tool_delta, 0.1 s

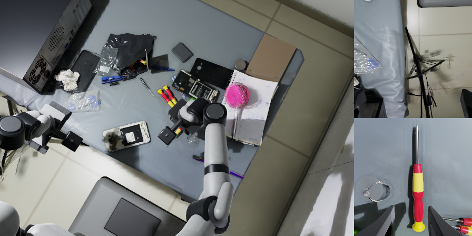R 7 1388 274, -12 98 -15, -74 2 68, 32. L -363 1246 230, 0 100 -2, -51 -1 -86, 89. Camera 1438, -1 98 21, 100 1 0

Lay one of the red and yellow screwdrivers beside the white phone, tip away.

R502508518500502495499 L500500500500500500499
